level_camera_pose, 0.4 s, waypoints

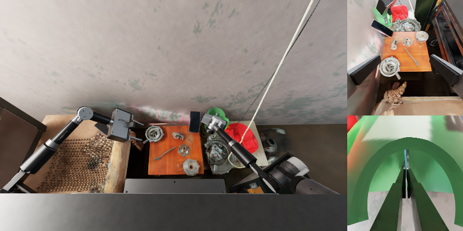R 294 918 549, 36 64 68, -89 0 46, 1. L -188 745 350, 71 70 1, 1 0 -100, 82. Base. Camera 1011, -1 85 52, 100 1 0
R573729387536564568411500546001 L453686337571570501501500400082 B500500500

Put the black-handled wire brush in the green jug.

R573730387535564569411500545016 L453686337571570501501501400082
